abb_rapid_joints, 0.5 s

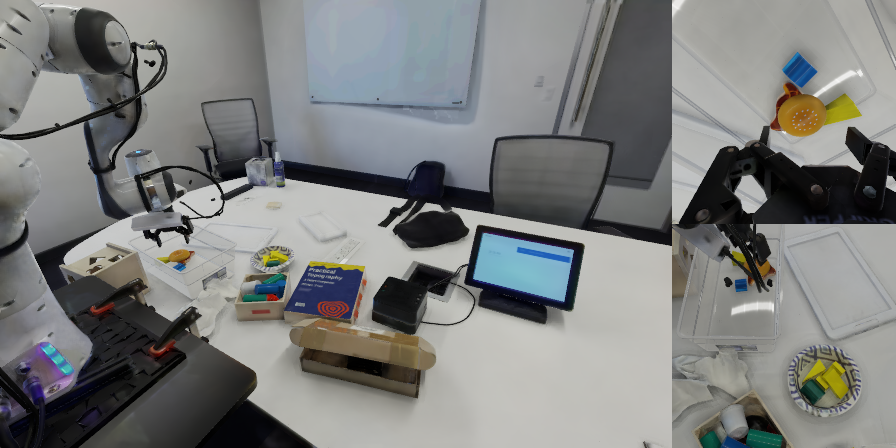R joints 26 47 5 -119 -36 178 19, 469 357 78, 15 14 -98, -69 72 0, 84. Camera -65 -626 639, 76 46 -46, 51 -86 -3
MoveAbsJ [25.6,47.3,5.5,-119.3,-35.5,178.4,19.4], vmax, fine, tool0;
g_MoveTo 84.4;

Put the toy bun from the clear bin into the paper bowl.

MoveAbsJ [25.5,55.8,5.1,-112.3,-36.5,180.0,16.3], vmax, fine, tool0;
g_MoveTo 84.0;
